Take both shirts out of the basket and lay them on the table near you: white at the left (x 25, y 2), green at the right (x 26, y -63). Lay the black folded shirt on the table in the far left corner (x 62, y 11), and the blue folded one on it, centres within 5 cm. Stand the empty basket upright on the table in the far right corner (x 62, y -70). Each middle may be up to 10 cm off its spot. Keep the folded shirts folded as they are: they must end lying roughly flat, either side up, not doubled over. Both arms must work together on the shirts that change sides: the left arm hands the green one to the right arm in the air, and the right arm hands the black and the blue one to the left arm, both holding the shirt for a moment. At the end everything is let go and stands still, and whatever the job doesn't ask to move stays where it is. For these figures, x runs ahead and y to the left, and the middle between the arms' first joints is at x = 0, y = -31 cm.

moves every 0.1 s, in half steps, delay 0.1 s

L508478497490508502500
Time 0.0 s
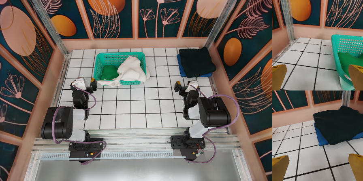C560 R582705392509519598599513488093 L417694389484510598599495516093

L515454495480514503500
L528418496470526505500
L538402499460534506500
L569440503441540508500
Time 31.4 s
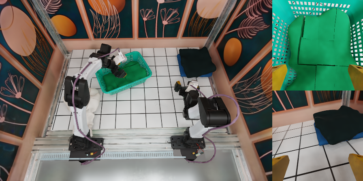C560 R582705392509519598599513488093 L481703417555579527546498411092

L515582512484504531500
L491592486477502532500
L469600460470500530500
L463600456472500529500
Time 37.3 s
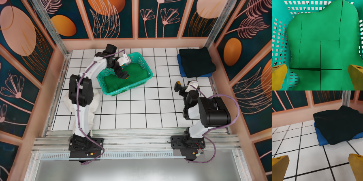C560 R582705392509519598599513488093 L481703414552582525545499410092

L501504502
L499504503
L501504502
L501504502
L501504502
L499504503
L501504502
L501504502
L501504502
L499504503
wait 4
L510524503499502503500
L518546504498502507500
L525572504495502510500
L532592506493502515500
L517604494488500519500
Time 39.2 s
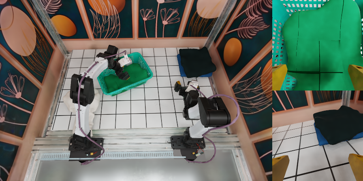C560 R582705392509519598599513488093 L483709413550584522543497410092

L496604484484498521500
L477598478483496523500
L466600472481496524500
L462612460475496526500
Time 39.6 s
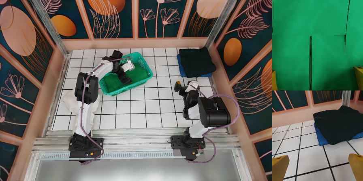C560 R582705392509519598599513488093 L484719411546587516543494410092

L456634448467496531500
L449654435460496536500
L444674420452496538500
L438688412447496542500
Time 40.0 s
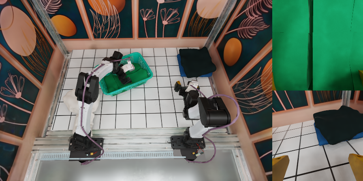C560 R582705392509519598599513488093 L484721411545588516543495410092

L432704405443494544500
L432702401443494544500
L432694401443494544500
L433690403445494543500
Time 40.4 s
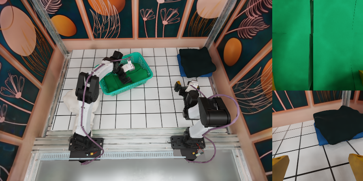C560 R582705392509519598599513488093 L484721412545588517543495410092

L433690403445496543500
L432692399445494543500
L432690401445496543500
L432688401445496543500
L432688401445494543500
L432690401445494543500
L432688401445496543500
L432688401445496543500
L432688401445494543500
L432690399445494543500
L424690385442496546500
L417692370441496549500
L411696358438496552500
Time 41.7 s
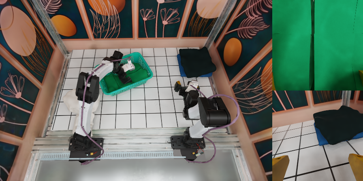C560 R582705392509519598599513488093 L484721413545587518543496410092

L403704344435496555500
L404702345430496555500
L404700345427494556500
L404700345424494555500
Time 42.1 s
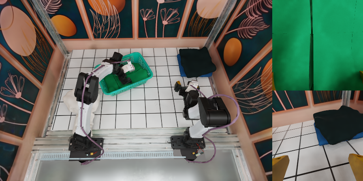C560 R582705392509519598599513488093 L484722413546586521543500410092

L404700345424494555500
L404700345424494555460
L404700345424494555460
L404700345424494555460
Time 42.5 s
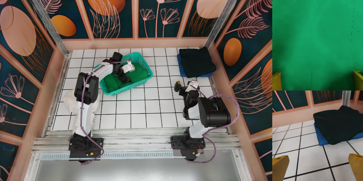C560 R582705392509519598599513488093 L485722413546586522543500410051

L402700346425494557460
L402700346423494558460
L402700346423494558472
L401698344423494558489
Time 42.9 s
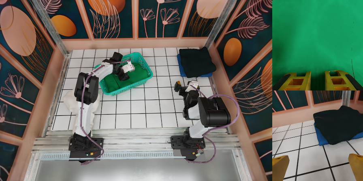C560 R582705392509519598599513488093 L484722413546586522543500410000

L403698344422494556500
L403698344422494556500
L403698344422494556500
L403698344422494556500
L403698344422494556500
L403698344422494556500
L403698344422494556500
L403698344422494556500
L403698344422494556500
L403698344422494556500
L403698344422494556500
L403698344422494556500
L403698344422494556500
L403698344422494556500
L403698344422494556500
L403698344422494556500
L403698344422494556500
L412680357429496551500
L421660369436496546500
L436626393448496538500
L451594418461498529500
L467556444475498520500
L485520469487498511500
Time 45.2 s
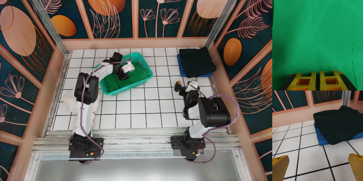C560 R582705392509519598599513488093 L484721413546586523543501410000

L487488477490500508517
L491454486495500504517
L470432487491498503540
L452416490487498500531
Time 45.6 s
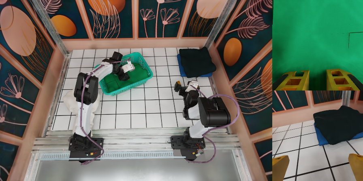C560 R582705392509519598599513488093 L484718411545587519543497410036

L433412490483500495540
L417414494481502490530
L421432486480504490537
L437448478477508489523
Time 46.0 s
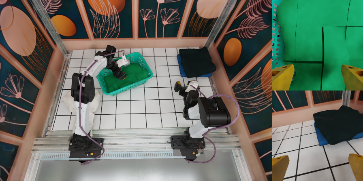C560 R582705392509519598599513488093 L471705415548586517547491412087

L468480471478510493511
L489504470482510496500
L504518469484510497500
L506516476489508498500
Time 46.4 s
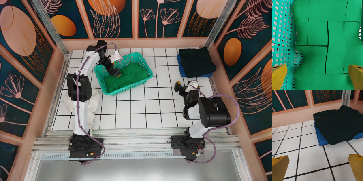C560 R582705392509519598599513488093 L467702413550586512546486412092

L505514483491508499500
L505514485493506498500
L505512490494506500500
L504504494
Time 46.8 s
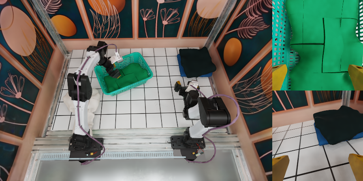C560 R582705392509519598599513488093 L467704411550586508544482412092

L503500497
L503496501
L503494503
L503494503
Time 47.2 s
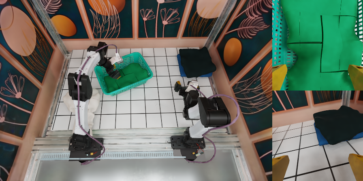C560 R582705392509519598599513488093 L467704411550586507543482411092

hold
hold
hold
hold
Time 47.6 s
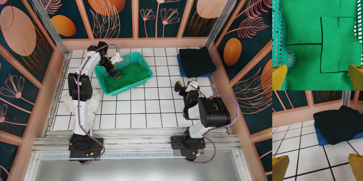C560 R582705392509519598599513488093 L468704411551586507543482411092

hold
L499522503497498499500
L498544505497498497500
L498568505494498496500
L496588506490498497500
L495590508492498496500
L493580511
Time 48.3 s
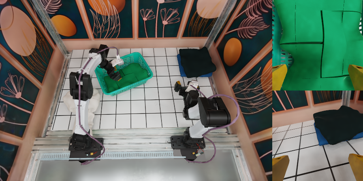C560 R582705392509519598599513488093 L468713410551586502542477412092

L495566508
L494558506
L488568496495498504500
L479580484488498509500
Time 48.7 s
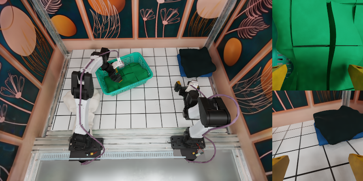C560 R582705392509519598599513488093 L469718413554584505541479411092

L473592473483496512500
L467604467478496516500
L468602465476496517500
L469598462474496518500
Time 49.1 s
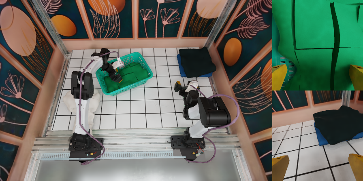C560 R582705392509519598599513488093 L469719414554584507540481411092

L469598462474494518500
L467598463474494518500
L467596463474494518500
L467596461474494518500
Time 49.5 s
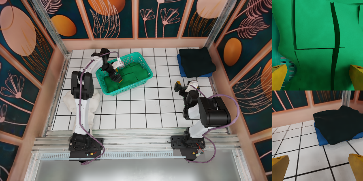C560 R582705392509519598599513488093 L469719414554584507540481410092

L467596461474494518500
L465596462474494518500
L467596461474494518500
L467596461473494518500
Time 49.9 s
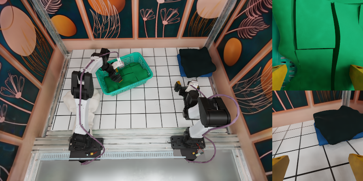C560 R582705392509519598599513488093 L469719414554584507540481410092

L467596461473494518500
L467596461473494518500
L467596461473494518500
L467596461473494518500
L467596461473494518500
L467596461473494518500
L467596461473494518500
L465596462473494518500
L465596462473494518500
L467596461473494518500
L467596461473494518500
L466596459473494518500
L464596460473494518500
L466596459473494518500
L466596459473494518500
L473590448466494519500
L480584437462494518500
L484578427456494518500
L489574417451494518500
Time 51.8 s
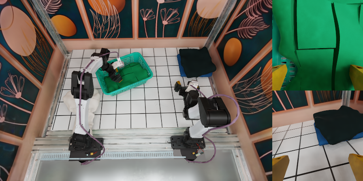C560 R582705392509519598599513488093 L469719414554584507540482410092

L494570407449494516500
L500568394445494518500
L504568382445496518500
L507568372445496518500
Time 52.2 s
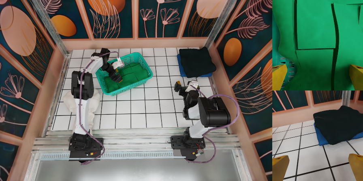C560 R582705392509519598599513488093 L470719413554584506541480411092

L508568363447496517500
L506568364449496516500
L502568370451494518500
L500566375453492517500
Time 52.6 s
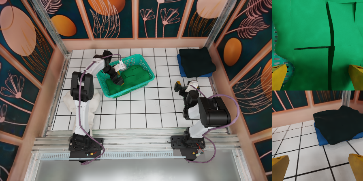C560 R582705392509519598599513488093 L474719404554584502539478411092

L494566389453492517500
L488566402454492519500
L484566414456492518500
L482566415456492518500
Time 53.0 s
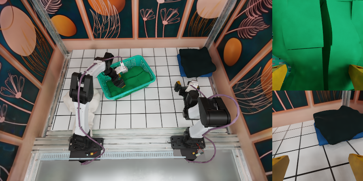C560 R582705392509519598599513488093 L475719402554584502539477411092

L482566415456492518500
L482566415456492518500
L482566415456492518500
L482566415456494518500
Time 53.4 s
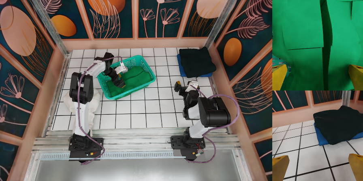C560 R582705392509519598599513488093 L475719402554584502539477411092

L482566415456494518500
R475500484494492496500 L482566415456494518500
R452502468487482494500 L482566415456494518500
R413504440476468487500 L482566415456494518500
R388514419464460483500 L482566415456494518500
R369538409456456478500 L482566415456494518500
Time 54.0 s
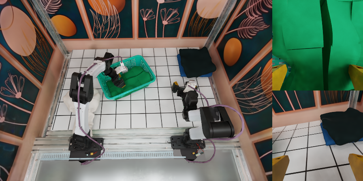C560 R567697385492519598599510506093 L475719402554584502539476411092

R368568405446458475500 L482566415456494518500
R371590415449466471500 L482566415456494518500
R374578428459476474500 L482566415456494518500
R374554452479486482500 L482566415456494518500
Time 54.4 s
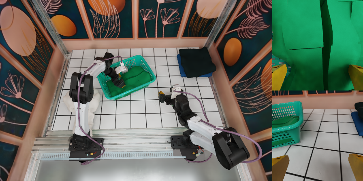C560 R544706372470539587595503531093 L475719402554584502539476411092

R373534471494494489500 L482566415456494518500
R373520488506502500500 L482566415456494518500
R364498500519504510500 L482566415456494518500
R358480519526506520500 L482566415456494518500
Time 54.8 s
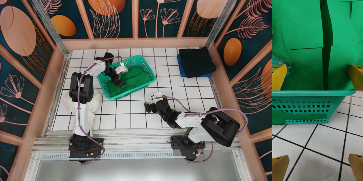C560 R518718364464549580590494544093 L475719402554584502539476411092

R359476527528506524500 L482566415456494518500
R378478546526508525500 L482566415456494518500
R398482558523510523500 L482566415457494517500
R422484566520510520500 L482566415457494517500
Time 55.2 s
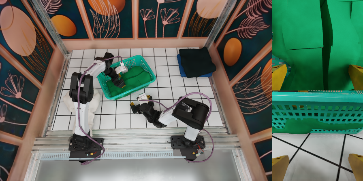C560 R498720369461539583590497544093 L475719402554584502539476411092

R437488567518508515500 L482566415456494518500
R458486560514506510500 L482566415456494518500
R475486554510506505500 L482566415456494518500
R487488534508504504500 L489564404456496518500
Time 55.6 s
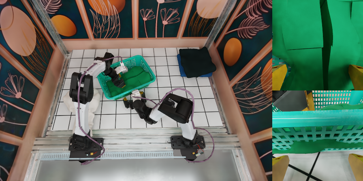C560 R492719377461533586591499542093 L475719402554584502539476411092

R492494518 L496560393456498518500
R495498508 L500560383456498518500
R495498508 L503560373456496518500
R495496508 L503560372455496516500
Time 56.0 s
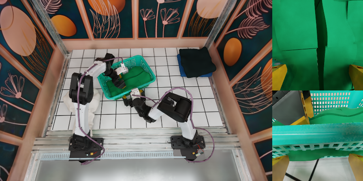C560 R491719378461532586591499542093 L477719399554584503539478410093

R495496508 L504558365453496517500
R495494510 L506556358449496516500
R495488510 L507556353447498517500
R495484510504504505500 L504556356444498516500
